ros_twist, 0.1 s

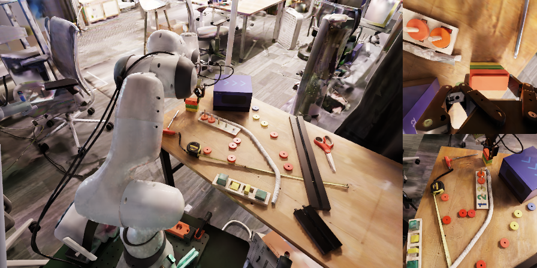R 693 252 57, 0 0 -100, -24 97 0, 64. Camera -183 -295 781, 64 36 -68, 48 -88 -1

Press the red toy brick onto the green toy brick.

twist: {linear: {x: 0.004, y: 0.001, z: 0.001}, angular: {x: 0.00, y: 0.00, z: 0.00}}
gripper: {position: 0.023}
